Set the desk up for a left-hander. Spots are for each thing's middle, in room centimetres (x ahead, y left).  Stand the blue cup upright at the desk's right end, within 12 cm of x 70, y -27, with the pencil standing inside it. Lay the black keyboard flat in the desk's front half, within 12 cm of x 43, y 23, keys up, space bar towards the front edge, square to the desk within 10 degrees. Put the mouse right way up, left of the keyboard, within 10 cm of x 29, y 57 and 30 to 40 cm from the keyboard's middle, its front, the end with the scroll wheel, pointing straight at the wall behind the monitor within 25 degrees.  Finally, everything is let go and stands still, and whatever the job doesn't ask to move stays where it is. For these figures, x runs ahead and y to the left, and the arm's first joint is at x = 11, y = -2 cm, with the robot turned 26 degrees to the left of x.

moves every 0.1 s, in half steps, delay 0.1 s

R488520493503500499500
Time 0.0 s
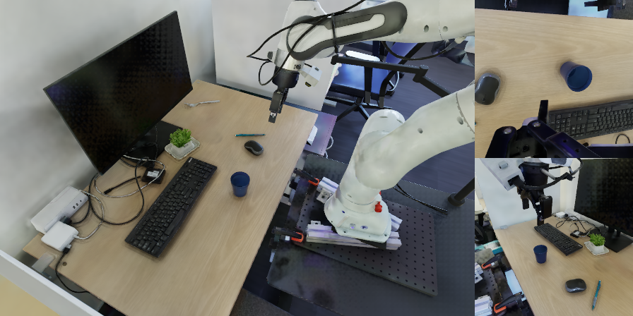C549 R531654425484595472468468411084e628558366

R476540486505500496500
R454580473511500493500
R434610459519500488500
R418636449525500482500
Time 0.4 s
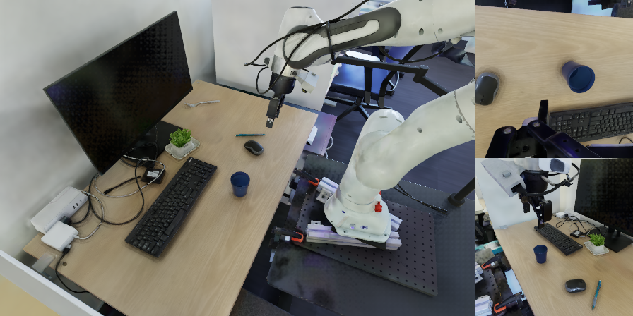C549 R526662422486596476468473409084e623556368

R413650444528500480500
R412658445529500478500
R411662450529500478500
R418650458526500480500
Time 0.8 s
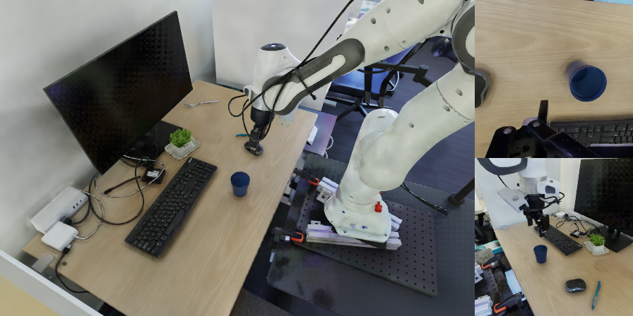C549 R514683412495599490466489406084e605552374

R424638464521500484500
R434604477513502489500
R444576488508502495500
R459544499
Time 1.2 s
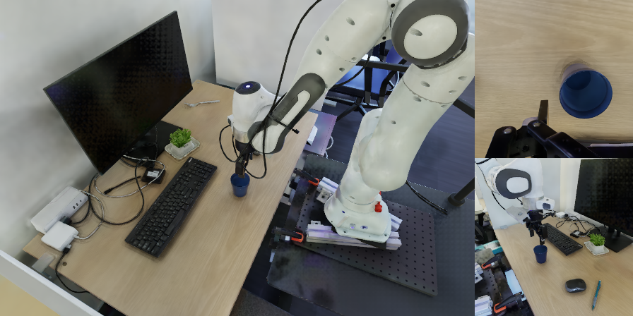C549 R506701406501600498467499406084e582551378

R472520504
R481504505
R484496504
R486494501
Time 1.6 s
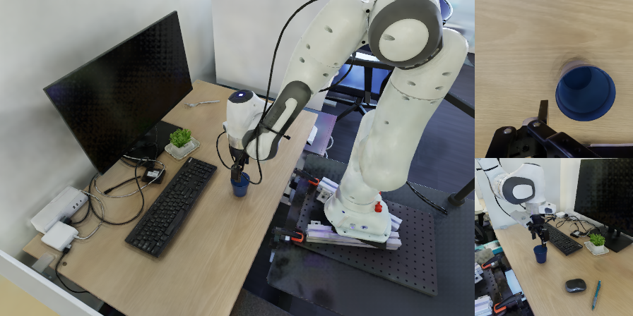C549 R504704407502600499466500406084e575553380

R487496502
R490498501
R494498499
hold
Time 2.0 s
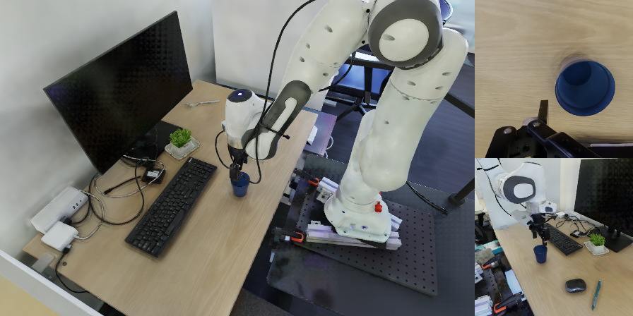C549 R503704407501600500466500406084e575553380

hold
hold
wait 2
R502518501
R502534501
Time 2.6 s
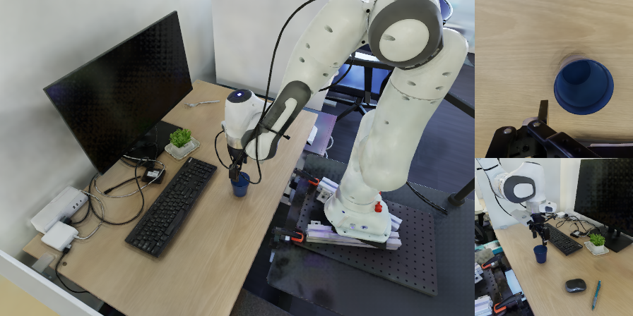C549 R502704407501600500466500406084e574553380

R503548502
R504556500
R504552500
R503546499
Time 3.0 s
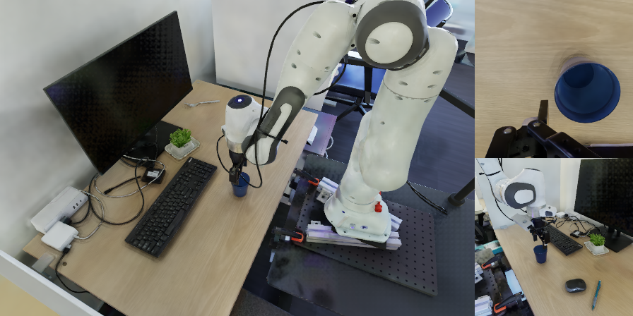C549 R503710407501600500466501406084e569555382

R500532500
R497524501
R497520501
R497518501
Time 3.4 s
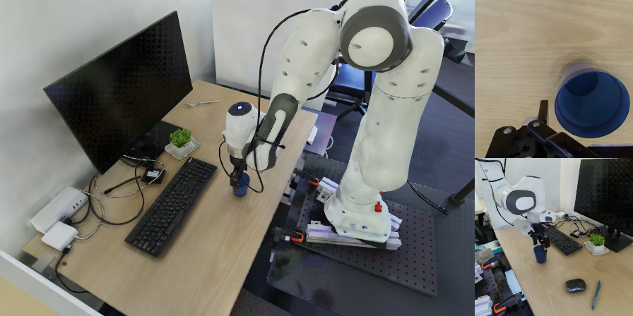C549 R503715407501600501466501406084e564557383

R497520501
R499520502
R499516502
R499510502
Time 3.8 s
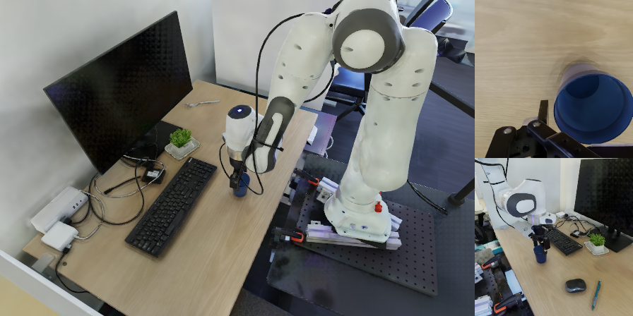C549 R503718407501600501466501406084e561558384

R499506502
hold
hold
hold
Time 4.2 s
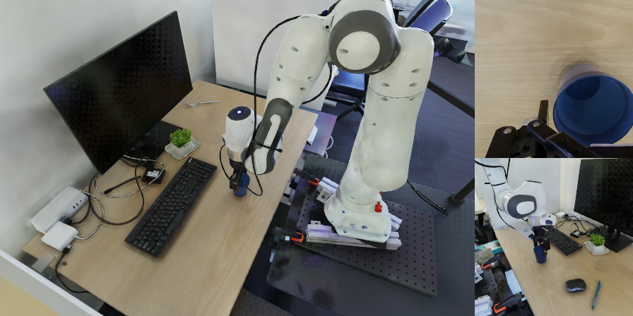C549 R503718407501600500465501406084e560559384

hold
hold
hold
hold
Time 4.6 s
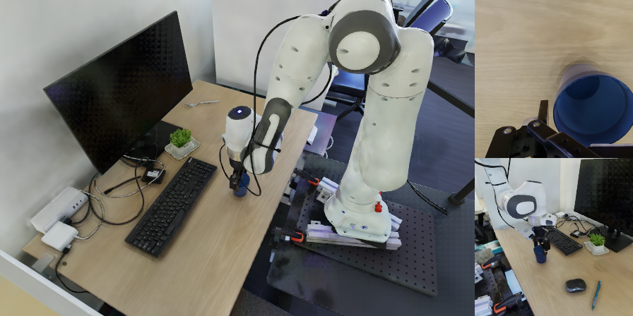C549 R503718407501600500466500406084e560559384

hold
hold
hold
hold
R500498500498500499460
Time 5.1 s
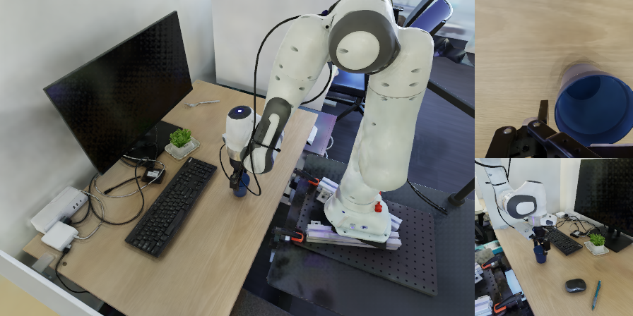C549 R503718407501600500466500406084e560559384

R500498500498500499460
R500498500498500499460
R503500499499500497460
R504502498499500497460
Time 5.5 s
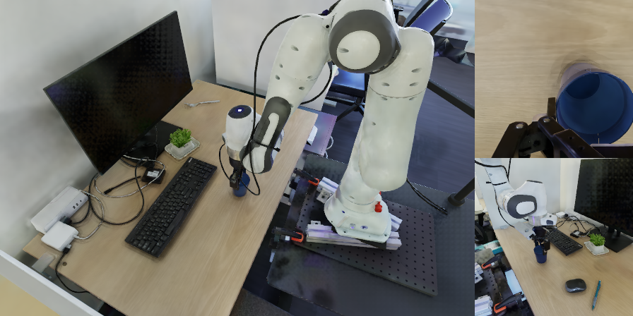C549 R502718407501600499466500406071e560558384

R504500498499500497460
R504476500499500497460
R506450501
R519416535
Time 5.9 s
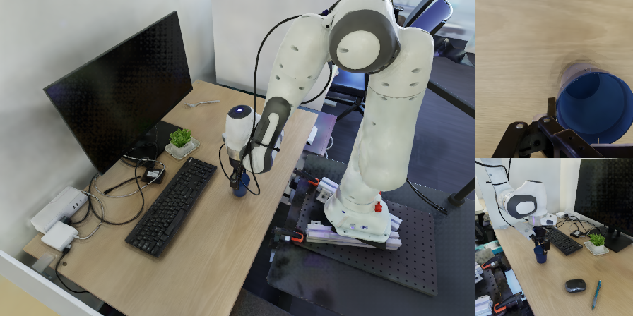C549 R502718407501600499466500406070e563558384

R530386567501496498490
R551392618502492501490
R568412652502488501490
R581444669500484500490
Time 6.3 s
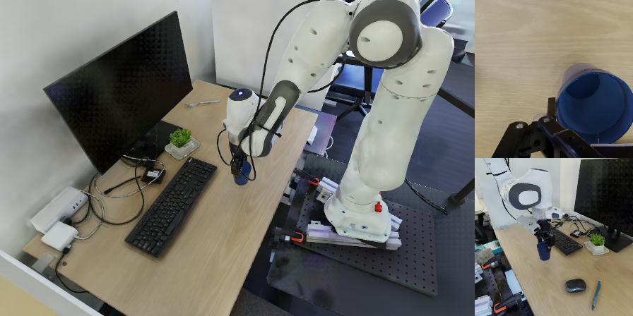C549 R506705421501600499468499405070e572554384

R585470671501480498490
R580486671500476496490
R572492668500476496490
R568498672499474495490
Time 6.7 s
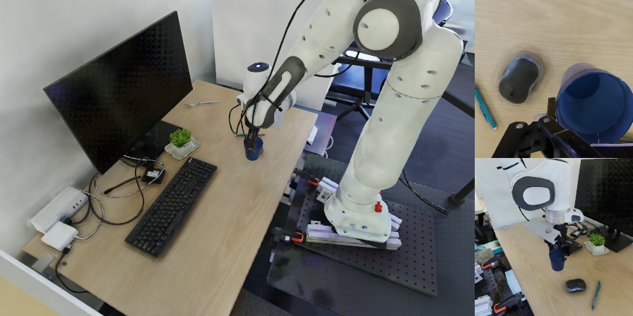C549 R519701447500600500478500402070e576554389

R564502675498476496490
R563504677498476496490
R562506678498476496490
R563506681498476496490
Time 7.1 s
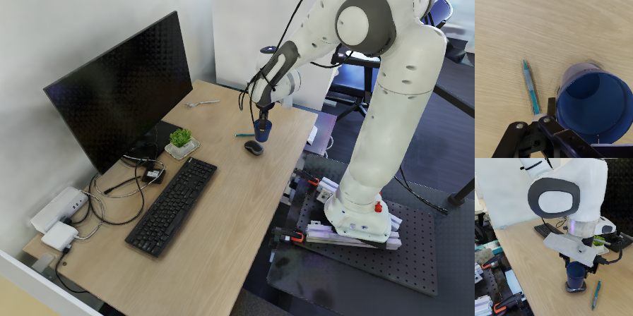C549 R529701473500600500490500401070e573557398

R563506681498478496490
R562510683498480496490
R560514685498482496490
R555536670498488496490
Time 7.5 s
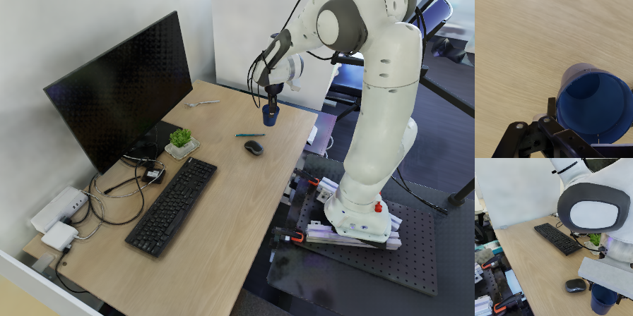C549 R540701499501600501500501400070e569564410

R547556656498494496490
R527572611
R510578573
R495566539
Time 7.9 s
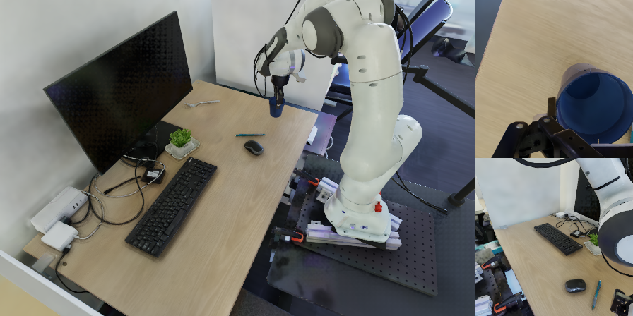C549 R548710517502600500502500400070e566574422

R488550523
R489530519
R493516517
R497506517
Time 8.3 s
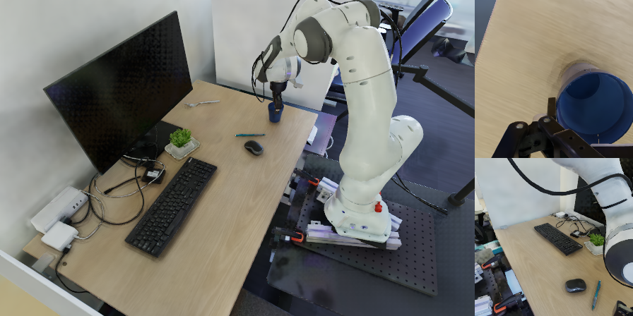C549 R547718518503600498503498400070e563580427

R497502517
R498502515
R498502515
R499502513
R499502513
R498502511
R498502511
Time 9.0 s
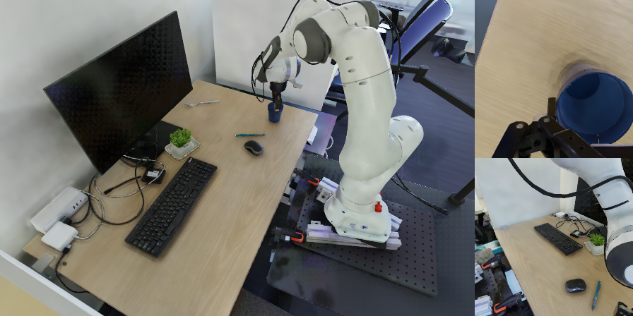C549 R547718519502600498503498400070e563580428

R498502508
R499502506
hold
hold
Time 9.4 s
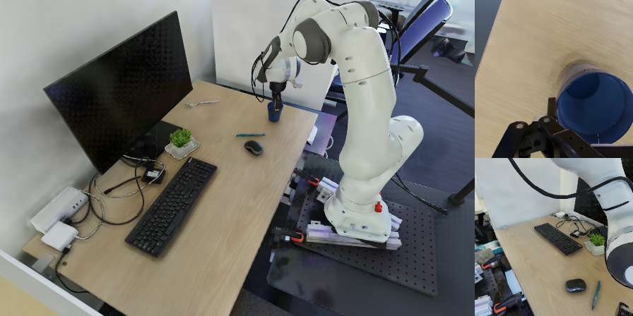C549 R546718520502600499503499400070e563581428

hold
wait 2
R501502498500500500514
R501502498500500500514
R501502498500500500514
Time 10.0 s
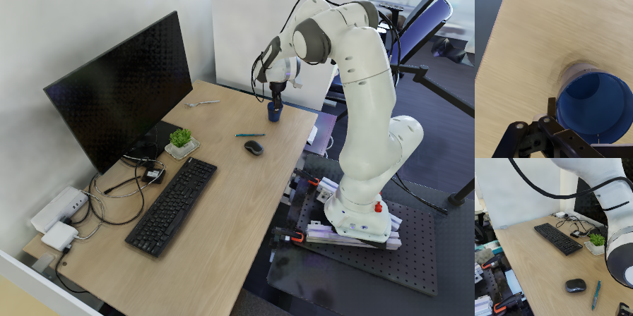C549 R546718520502600500503499400075e563581428

R501498498500500500509
R500470500
R497444501
R498400499
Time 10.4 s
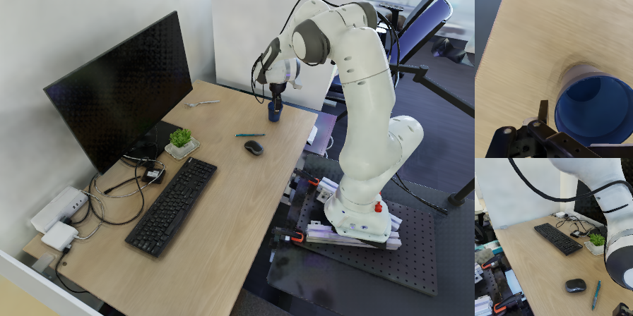C549 R546719521502600500503500400084e563580428

R502362489
R475372444
R445396396494500499500
R420448353494502499500
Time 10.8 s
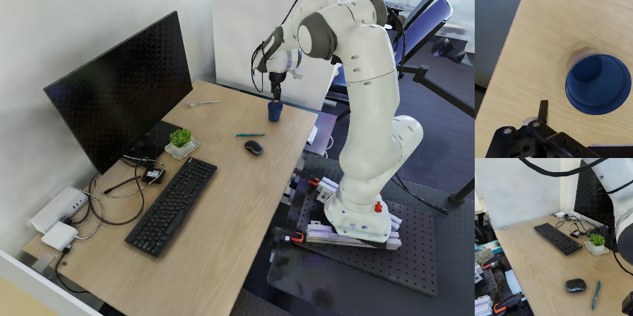C549 R541703522499600502504502400084e565574422

R409488328493502496500
R416530332496502495500
R424558346
R451578383
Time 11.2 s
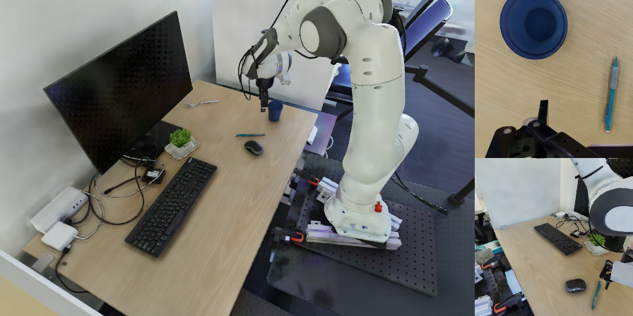C549 R524706500499600499505499400084e562570414

R474590415
R495578453
R507566476
R509538489
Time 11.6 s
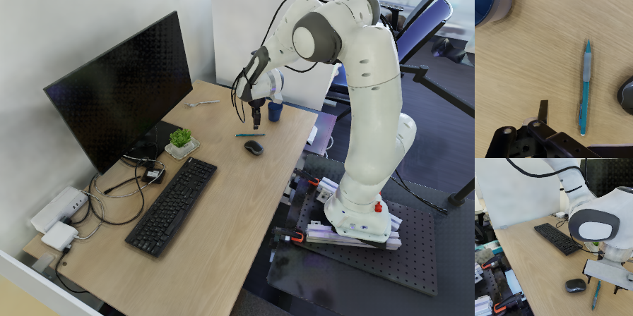C549 R520719490500600500505500400084e557572414

R507514492
R503498495
R500492496
R500490496
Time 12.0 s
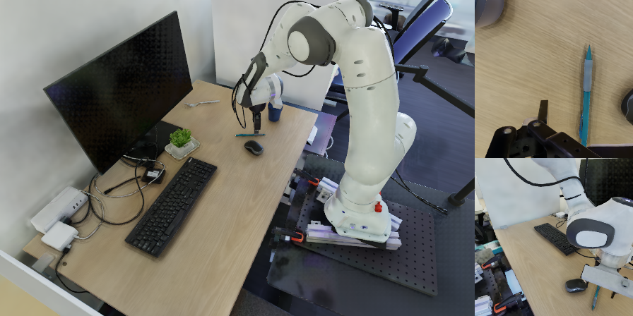C549 R521722490501600500505500400084e556574415

R501490494
R501490494
R501490494
R501492494
R501494494
R502496492
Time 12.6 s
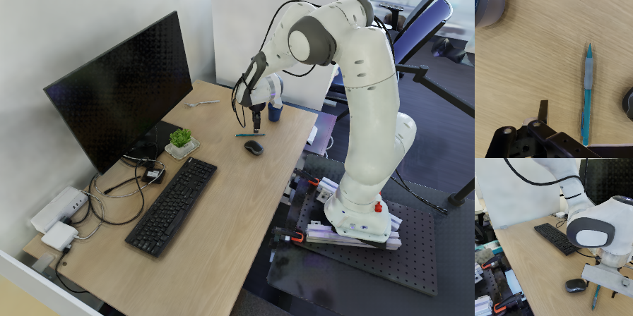C549 R520721490500600500503500400084e556573415

R505498491
R505500491
R503500495
hold
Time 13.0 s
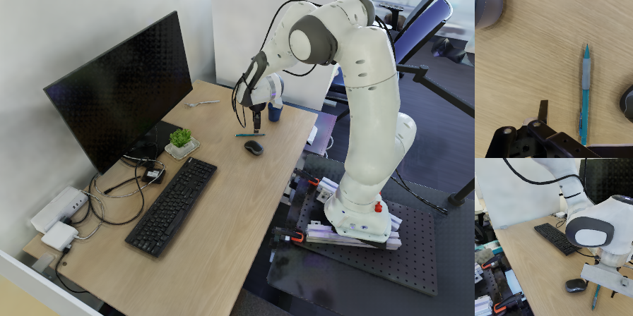C549 R521721489500600500503500400084e556573415

hold
hold
R500500500499500502460
R500500500499500502460
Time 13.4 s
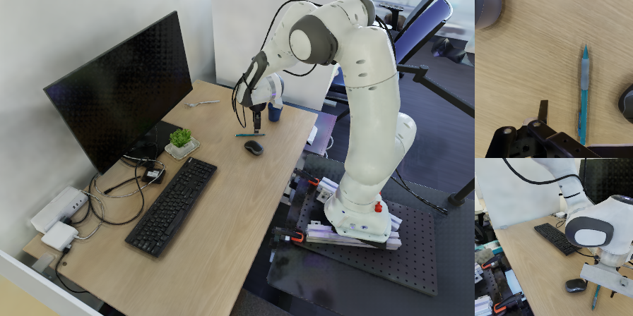C549 R521721489500600500503500400082e556573415

R500500500499500502460
R500500500500500500461
R502506501500500500470
R503512499500500500478
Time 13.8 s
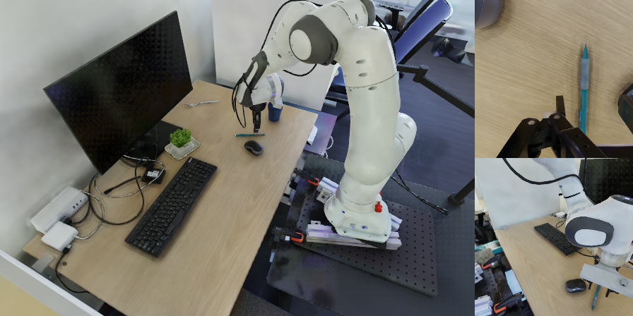C549 R521721489500600500503500400047e556573415

R503518499500500500487
R502522501500500500495
R502526504
R501530505
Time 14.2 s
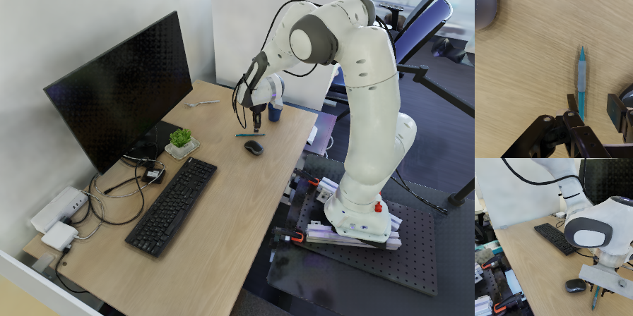C549 R521722488500600499503499400033e557573415

R502534508
R499532509
R497532512
R496532514
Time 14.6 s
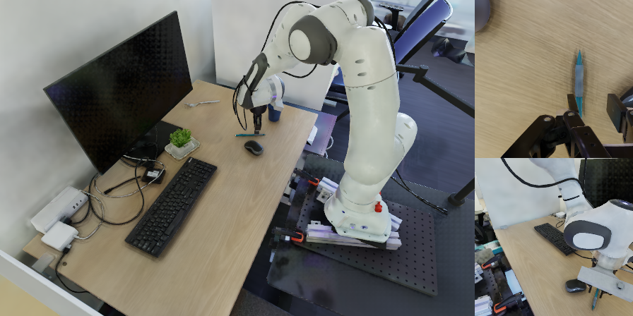C549 R522724487501600498502498400033e556574416

R495534516
R495536516
R495538516
R494540518
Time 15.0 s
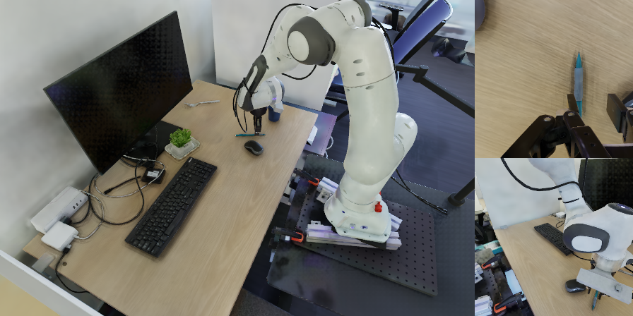C549 R522726486501600498502498400033e556575417

R494538518
R493536519
R492534521
R491532523
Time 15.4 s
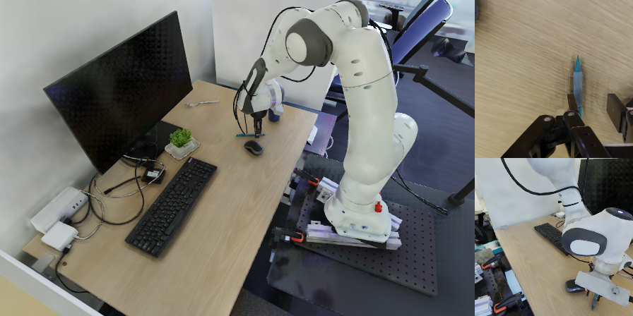C549 R523729486501600498502498400033e555577418

R491530523
R491528523
R492526521
R492522521
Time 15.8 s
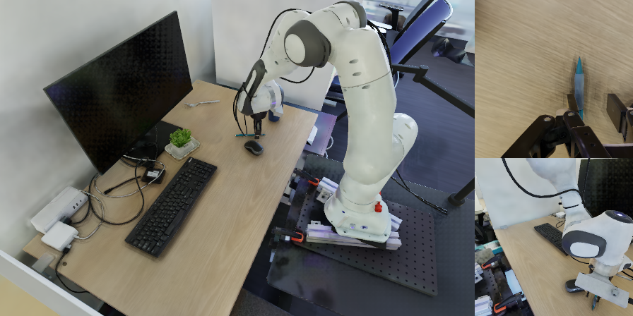C549 R523731486501600498502498400033e554578419

R492520521
R492520521
R492518521
R494518518
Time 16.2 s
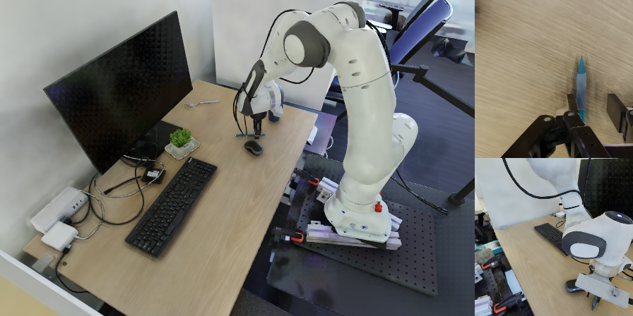C549 R522732487501600499502499400033e554579419

R497514512
R498508508
R498502503
hold
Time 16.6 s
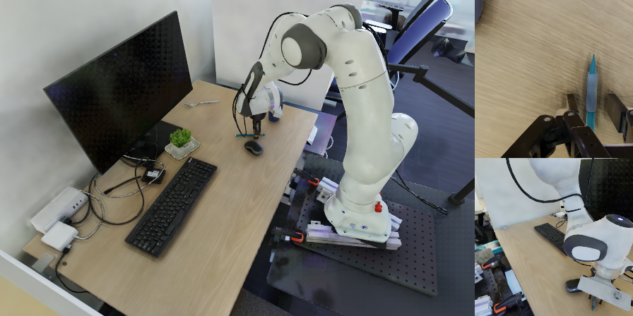C549 R522733489500600500503500400033e553580420

hold
hold
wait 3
R501500498500502500466
R501500498500502500466
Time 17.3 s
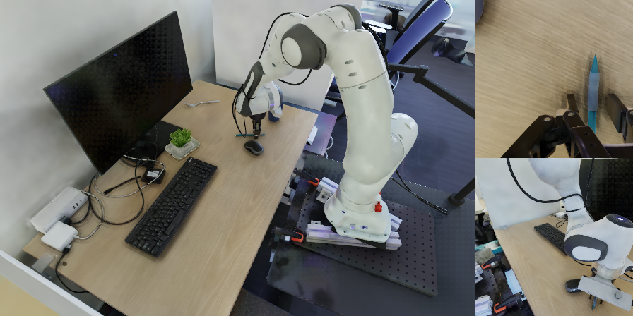C549 R522733489500600500503500400031e553580420

R502502497500500500469
R504502498500500500478
R504502498500500500487
R505496496500500500491
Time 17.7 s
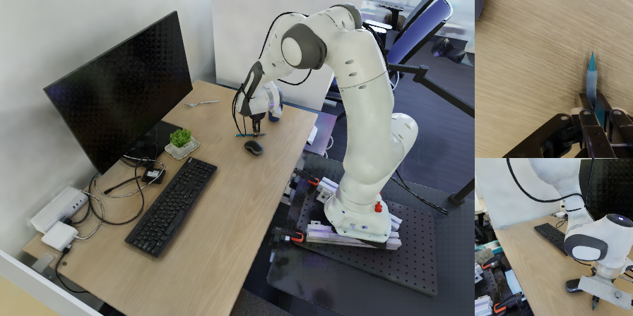C549 R521733489500600500503500400009e553579420

R505472496500500500491
R505446496500500500491
R508396498500498484491
R510346499499496469491
R521310501501494443491
R523292504503494425491
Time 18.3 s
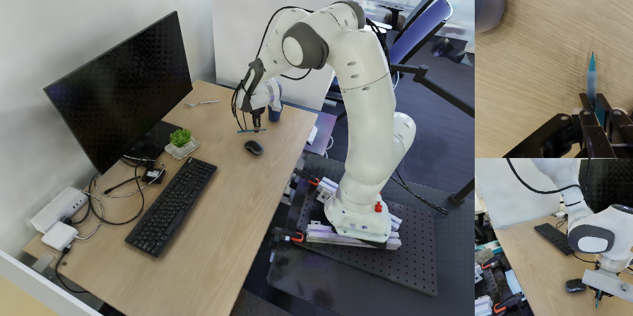C549 R522721491512599500507500400009e552576414

R540304519507494414491
R558326539511494407491
R582360569516492402491
R599384591520492400491
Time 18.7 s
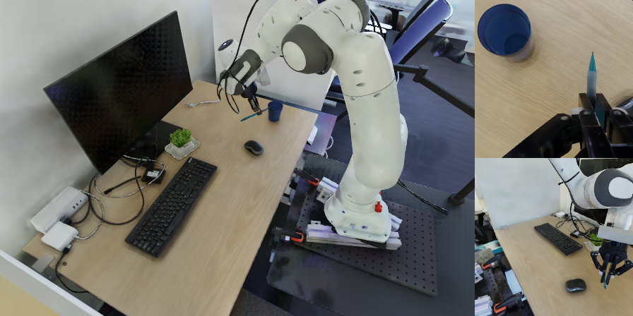C549 R528695493551586505514497401009e548574405

R615412617522492399491
R623426631525492399491
R616442629524494417491
R606450623521496433491
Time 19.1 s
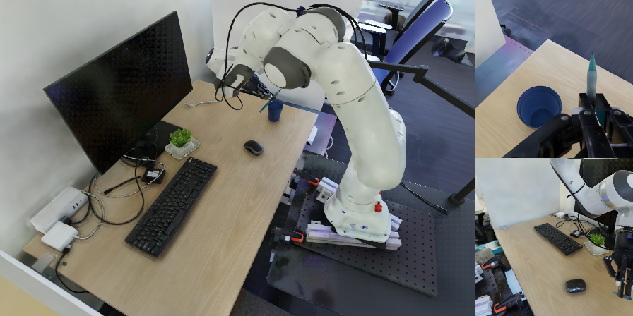C549 R546688508582555515520497402009e538585408

R579456598516500458491
R559456577511502474491
R533452550508502486491
R515448530508502491491
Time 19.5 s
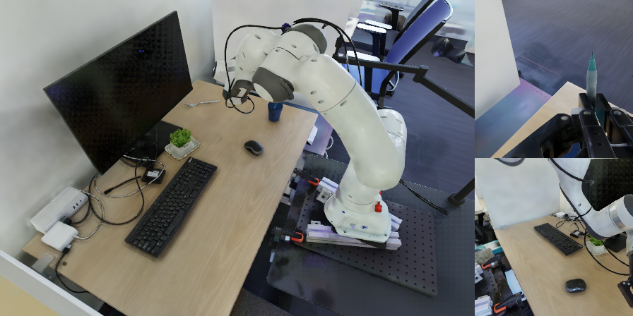C549 R557689520589541518520497402009e534595413

R502448515507502492491
R499450509507502492491
R502452508505502491491
R503454506505502491491
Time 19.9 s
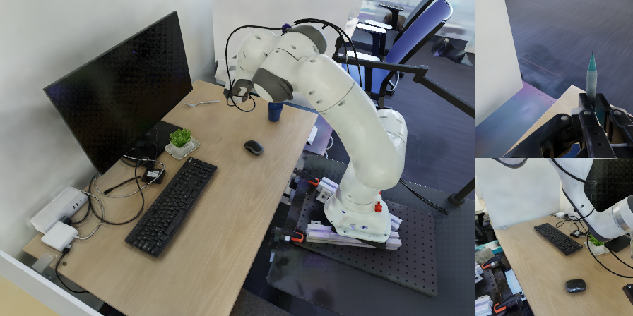C549 R556688522590541518521498402009e534596414

R502460504504502493491
R502472501
R502482497
R500492496
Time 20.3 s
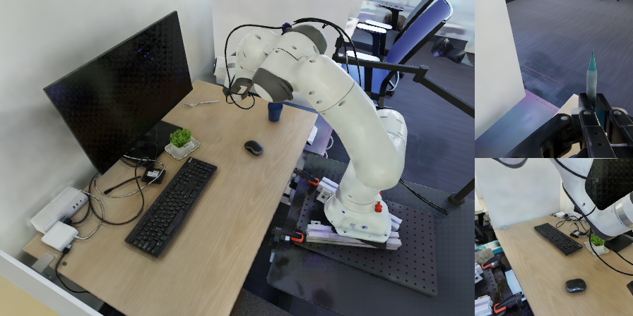C549 R557683523591537518520500402009e534596414

R500498496
R500500496
hold
R502500497
R502500497
R502500497
R502500497
R502502497
R502502497
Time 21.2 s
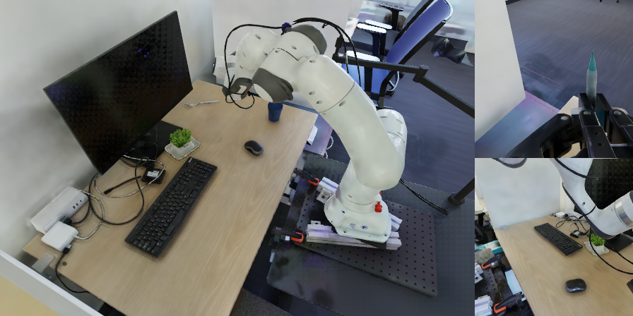C549 R557683522591537518520499402009e534596414

hold
hold
hold
hold
